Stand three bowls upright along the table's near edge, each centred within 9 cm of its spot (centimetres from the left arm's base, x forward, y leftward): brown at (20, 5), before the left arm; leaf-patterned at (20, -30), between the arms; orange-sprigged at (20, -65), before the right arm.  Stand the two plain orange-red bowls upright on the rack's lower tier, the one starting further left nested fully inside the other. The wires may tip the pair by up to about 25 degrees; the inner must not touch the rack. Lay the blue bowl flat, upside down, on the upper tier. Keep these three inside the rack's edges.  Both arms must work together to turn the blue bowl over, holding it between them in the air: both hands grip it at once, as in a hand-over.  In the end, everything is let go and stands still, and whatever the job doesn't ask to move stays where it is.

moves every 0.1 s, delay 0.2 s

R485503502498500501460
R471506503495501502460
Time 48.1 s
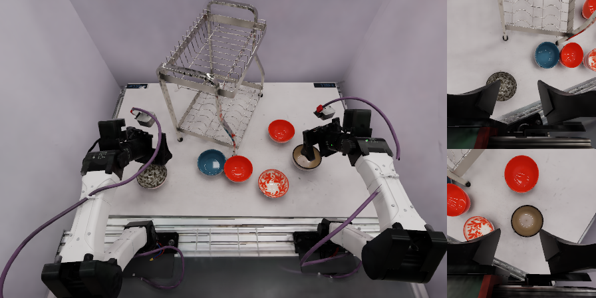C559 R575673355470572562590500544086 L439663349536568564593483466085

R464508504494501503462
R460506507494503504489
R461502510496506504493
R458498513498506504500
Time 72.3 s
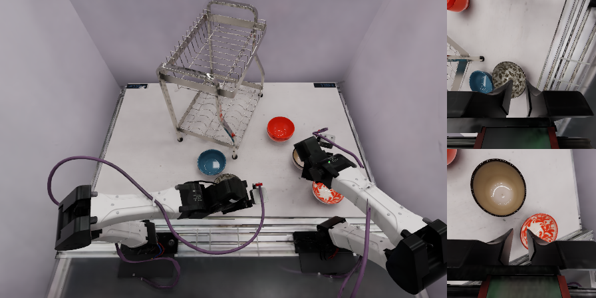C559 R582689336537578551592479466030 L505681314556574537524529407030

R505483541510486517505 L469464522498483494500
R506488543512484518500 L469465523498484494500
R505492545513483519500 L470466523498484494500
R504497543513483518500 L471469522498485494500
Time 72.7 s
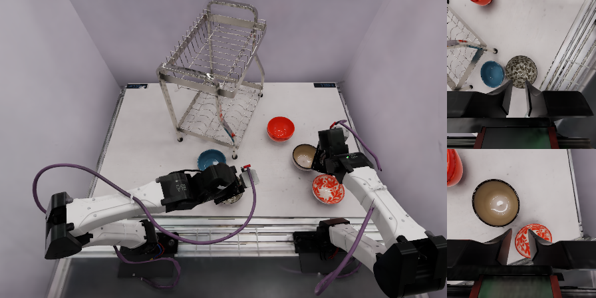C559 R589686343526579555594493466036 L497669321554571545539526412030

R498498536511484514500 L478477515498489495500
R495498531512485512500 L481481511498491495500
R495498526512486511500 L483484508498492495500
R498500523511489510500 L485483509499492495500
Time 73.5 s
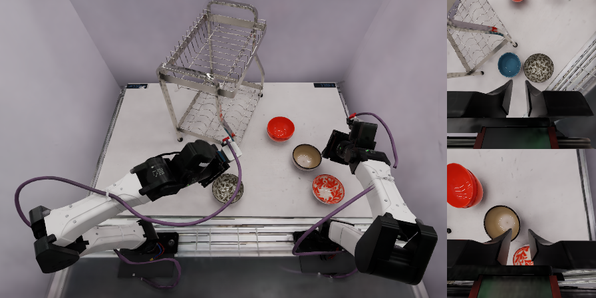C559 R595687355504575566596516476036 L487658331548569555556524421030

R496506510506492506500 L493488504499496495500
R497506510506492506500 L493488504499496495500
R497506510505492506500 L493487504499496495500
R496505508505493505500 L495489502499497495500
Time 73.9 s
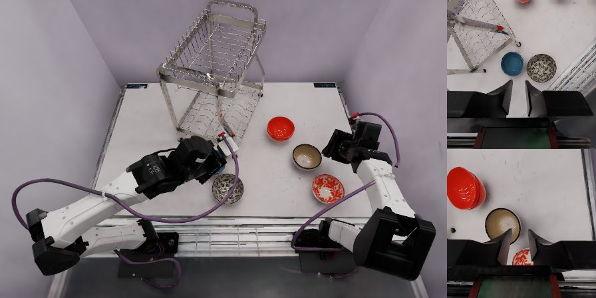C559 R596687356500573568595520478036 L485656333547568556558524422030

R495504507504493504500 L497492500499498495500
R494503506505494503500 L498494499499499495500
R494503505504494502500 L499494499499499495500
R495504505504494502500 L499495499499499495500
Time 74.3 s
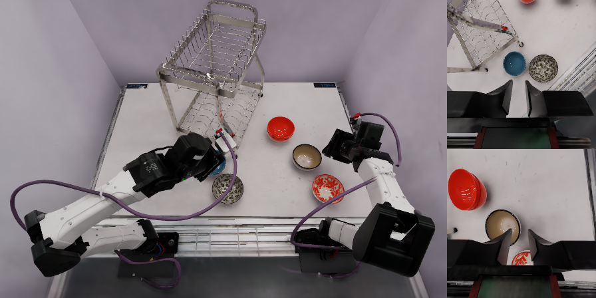C559 R596688357498572569595523479036 L484655333546568557560524423030

R495503505504495502500 L499495499499499496500
R495503504503495502500 L499496499499499496500
R496501504502496502500 L500498499
R498500503502497501500
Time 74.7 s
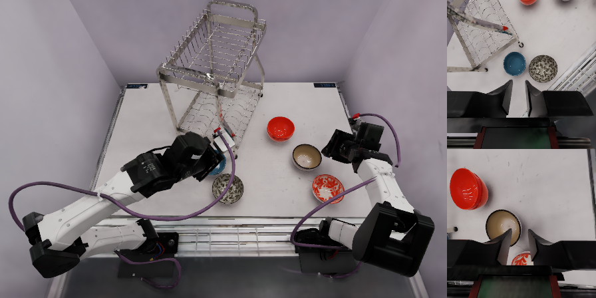C559 R596689358496571570595524482036 L484654333547567557561522424030

hold
hold
hold
hold
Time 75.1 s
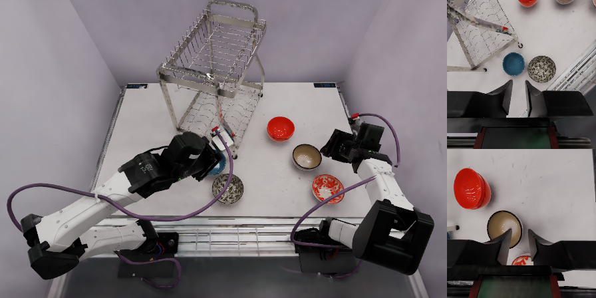C559 R595689359492569572596525486036 L484653333548566557562520424030

hold
R497515499 L497493504501498499540
R494530499499501500500 L493486508502496497540
R494529500 L493485508502496497540
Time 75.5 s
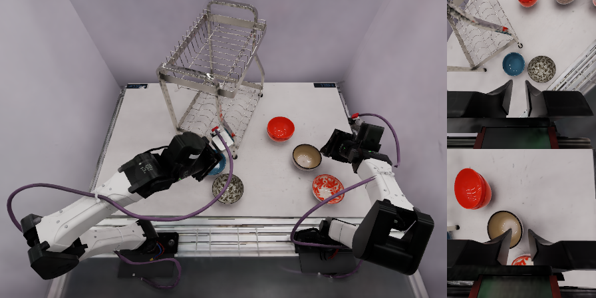C559 R595689359492569572596525486036 L483653333548566557562520424041

R494527504 L488476510503494495518
R495521509502503498500 L484470511503493495513
R497515509503503498500 L476465516502490494500
R499509507502503499500 L471464518502488494500
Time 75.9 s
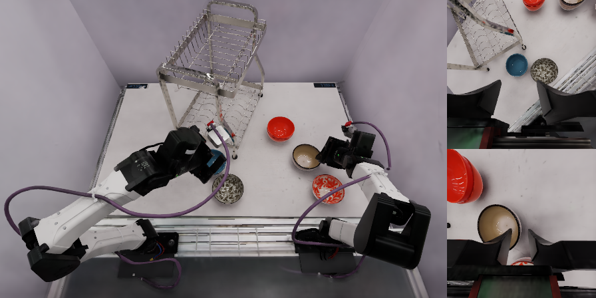C559 R593700357491571570596525486036 L481648337547563561567519428085

R502499507503503499500 L469468517500487495500
R502496507503503499500 L469472514499487495500
R501498504501503500500 L470472513499487495500
R501500502500503500500 L471474514499487495500
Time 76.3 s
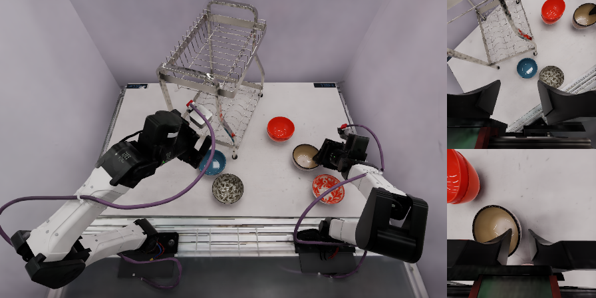C559 R592703358492571570596525487036 L472638343542558570577517439085

L471476515498487496500
L471477515498487495500
L471476514498487495500
R499501500500500500464 L471476513499487494500
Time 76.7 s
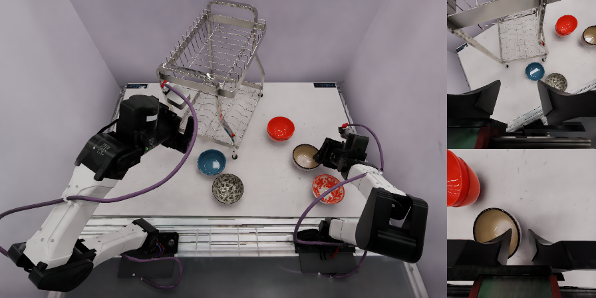C559 R592702359494570571596525484036 L461627350533554578588512455085

R500501500500500500464 L471475512500487494500
R499501500500500500477 L471476513500487494500
R499501500500500500494 L469479514499487494500
R499502500500500500494 L467482515498486493500
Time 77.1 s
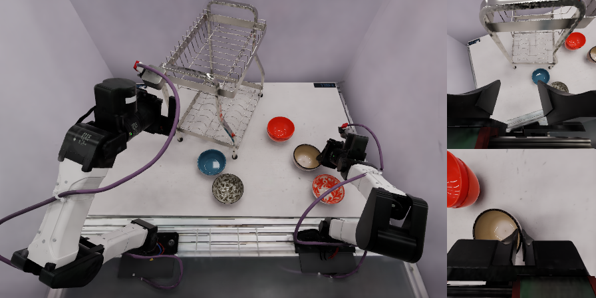C559 R593702359494570571596525484008 L451619354524550583595507468085

R499502500500500500494 L468487514497487493500
R499502499 L482494508496492495500
R499502499 L495500503497497497500
R501488503502499500494 L504503499497501499500
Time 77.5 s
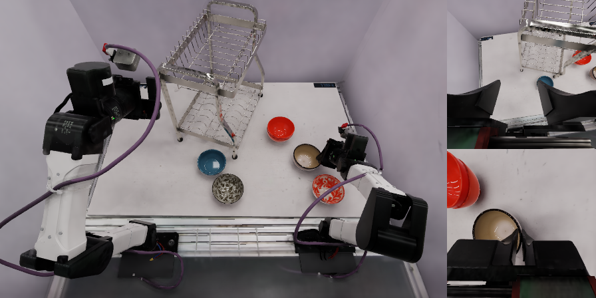C559 R593702359494569572596524484008 L438611360512548587599500487085

R502473507504499499494 L504504498497502500500
R502473507504499499494 L504503499
R494466508504497498494 L504502499
R487458511505494497494 L503501500
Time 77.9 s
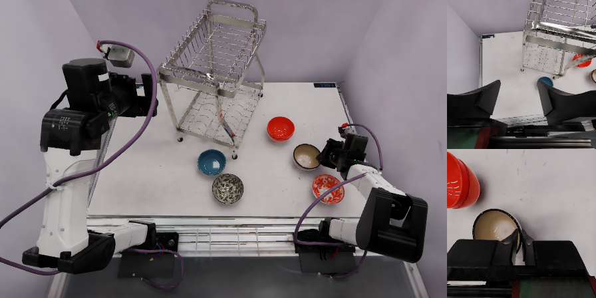C559 R592702358494571571595525483008 L438611360512549586599499487085

R488458513506494496494 L502501500
R485459513507495497494
R486466509506497498494
R484470507505497499494
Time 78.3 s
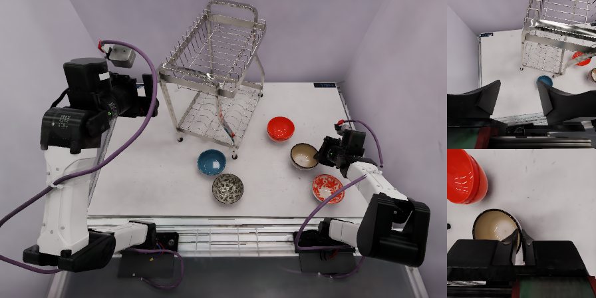C559 R588697359492572569597523488008 L439612360513551585599499486085

R485469508506498500494
R489467511507499500494
R491467512508500500494
R492467513508500500494
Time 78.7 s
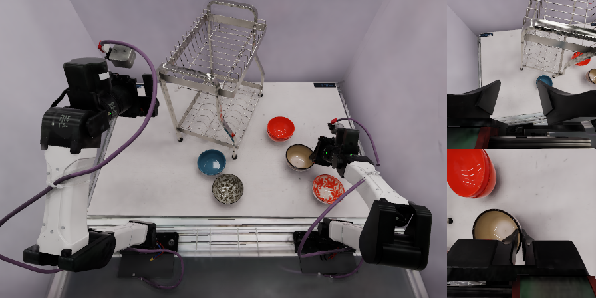C559 R583697357490574567597521492008 L439612360513551585599499486085

R492468513508500500494
R492468513508500501494
R493467513508500501494
R496468513509500501494
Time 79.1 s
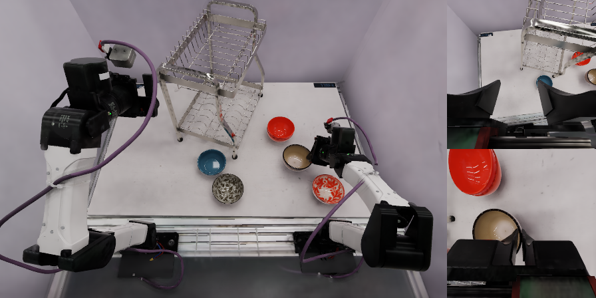C559 R580696357489575566598521493008 L439612360513551585599499486085

R498468513509501501494
R499469513509501501494
R499470513509501501494
R499471514509500501494
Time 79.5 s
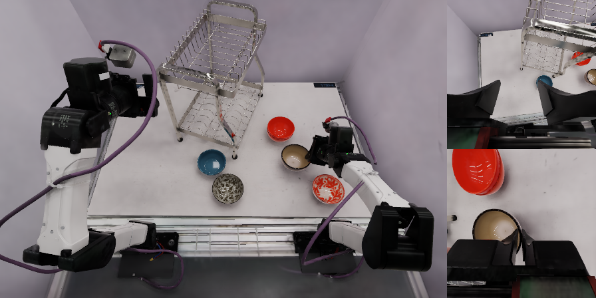C559 R579695357489575566598521493008 L439612360513551585599499486085

R500470514509500501494
R500473513509500501494
R499481509506500501494
R499493503
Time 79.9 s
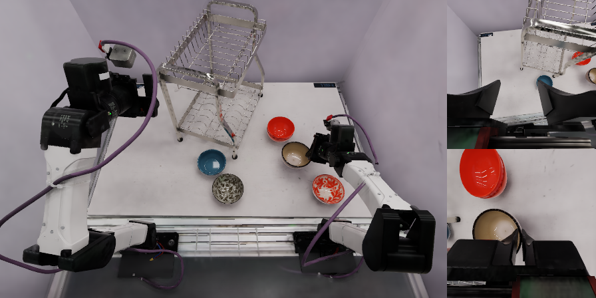C559 R579691359489572569598521493008 L439612360513551585599499486085

hold
R499502500
R499502500
R499502500
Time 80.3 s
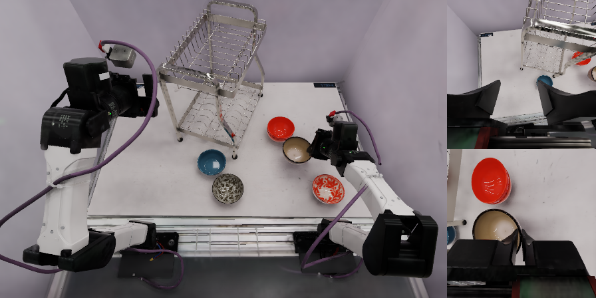C559 R579688360489569572597521494008 L439612360513551585599499486085

R499502500
R500502500
R500502500
R500502500
hold
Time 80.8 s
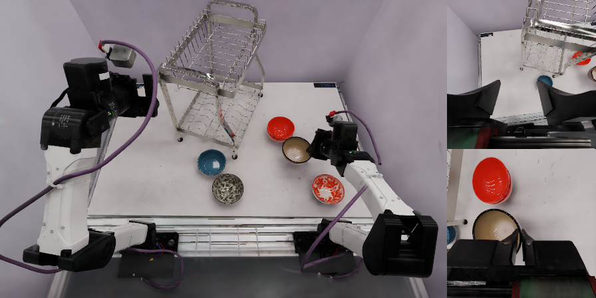C559 R578688360489569572597522494008 L439612360513551585599499486085

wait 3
R486497498500498500494
R471493496499496500494
R460490494498495500494 L501500500501499499500
R457486492498496500494
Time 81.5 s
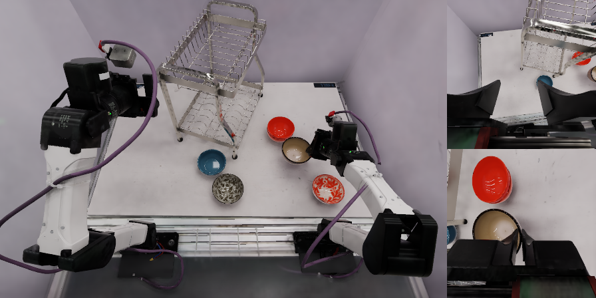C559 R577688360487569571597522496008 L439612360513551585599499486085

R462486491498498500494
R465487489498500499494
R465490487497500499494 L500502499
R464491487496500499494 L500503499
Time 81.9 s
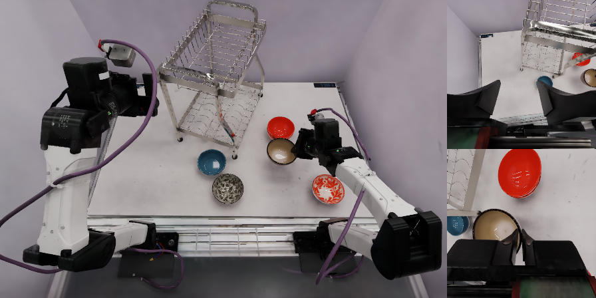C559 R559684359478570568597524506008 L439611360513550586599499486085

R465493487496500499494 L500502498
R466495488496500498494
R466496488496500498494
R466494488497500498494
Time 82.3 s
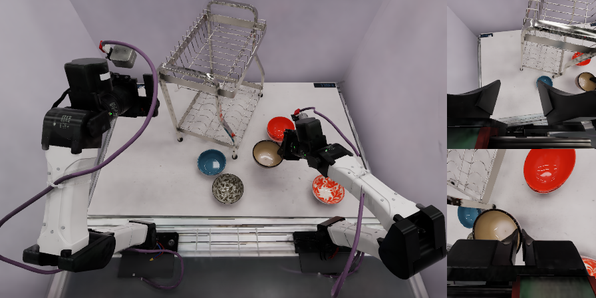C559 R545681355473572564596525513008 L439612360513550586599499486085

R465493489498501498494
R465493490499501498494
R465493491500501498494
R466495492500501498494
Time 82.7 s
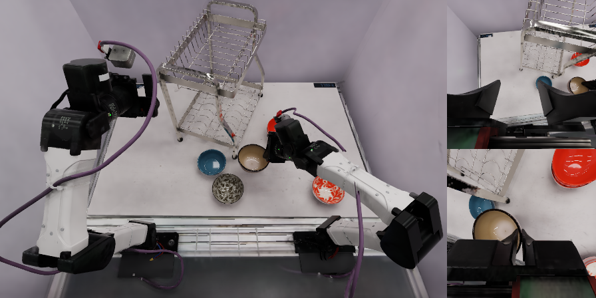C559 R530679351468574560595527518008 L439611360513549586599498486085

R465495493501501498494
R465495493501501498494
R464496494502501498494
R464496495502501498494
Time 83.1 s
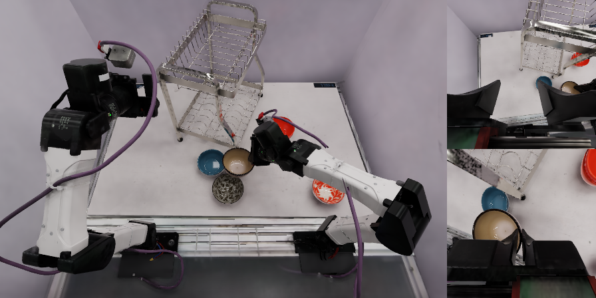C559 R516678347465574557594527523008 L439611360513549586599498486085

R464497496502501498494
R463498497503501498494
R463499498503501498494
R463499498503501498494
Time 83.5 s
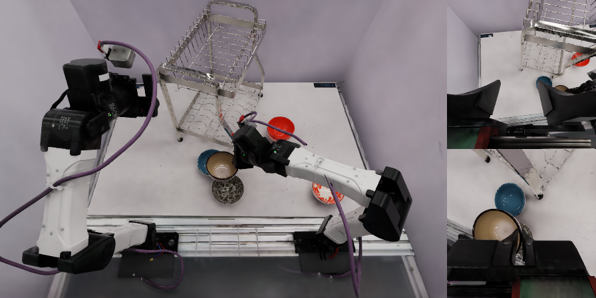C559 R502678345462575555592528527008 L439611360513549586599498486085

R462499500504501499494
R462500501504501499494
R462500501504501499494
R461501502504501499494
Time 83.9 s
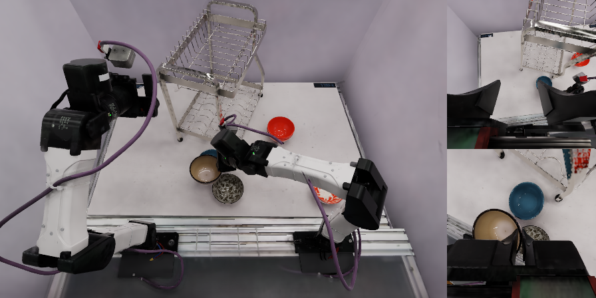C559 R488679343459575553591527531008 L439611360513549586599498486085

R460501503505501499494
R462502503505500499494
R462504503505500499494
R462505503505500499494
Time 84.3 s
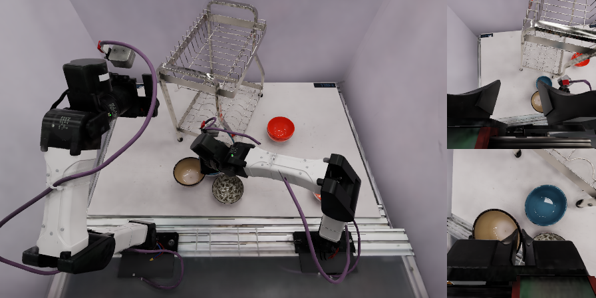C559 R473681342457574552589528535008 L439611360513549586599498486085

R462504504505500500494
R461504503505500500494
R462505503505500500494
R461504503506500500494
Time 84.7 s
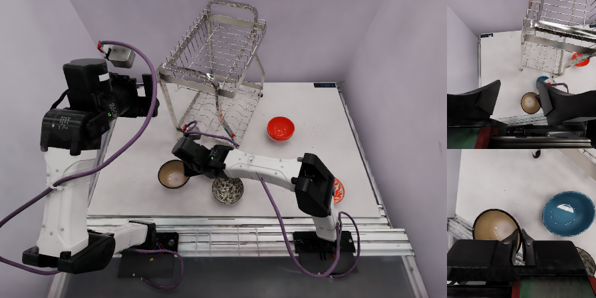C559 R459685342454573551588529539008 L439611360513549586599498486085

R462506502506499500494
R462507501506499499494
R464507501506499499494
R464509502506497498494
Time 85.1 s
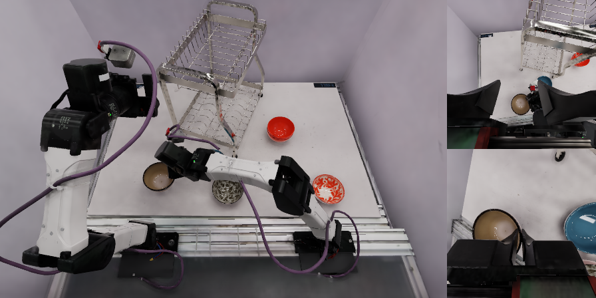C559 R444689342450570550585530543008 L439612360513549586599498486085

R468511501507496497494
R473511502507496496494
R482510501506496496494
R495511500505498494494
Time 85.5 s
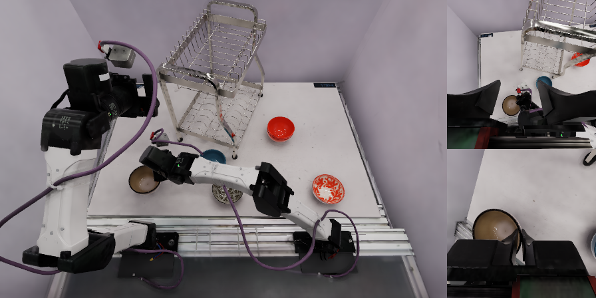C559 R430693342446568550583531547008 L439612360513550586599498486085

R504511500504499494494
R508509500503500494494
R507508501503500495494
R507510500503500495494
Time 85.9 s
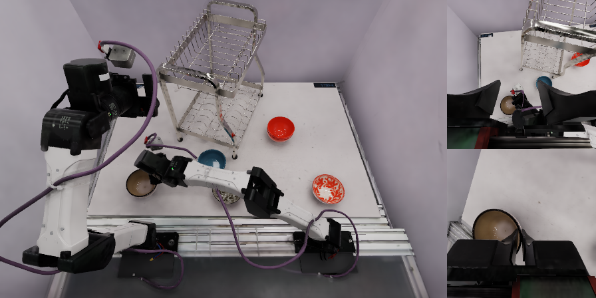C559 R428697342447569549582529549008 L439612360513550586599498486085

R508513500503500495494
R508515500503501495494
R507515500503501495494
R504509501504501497494
R503505502504500498494
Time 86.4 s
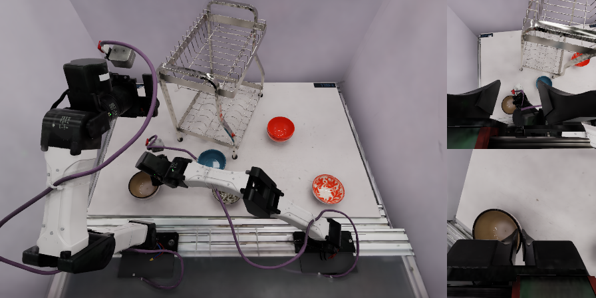C559 R430701341449571548583526549008 L439612360513550586599498486085

R503505502504500498494
R503505502504500498494
R503502502504501498494
R502502502504501498494
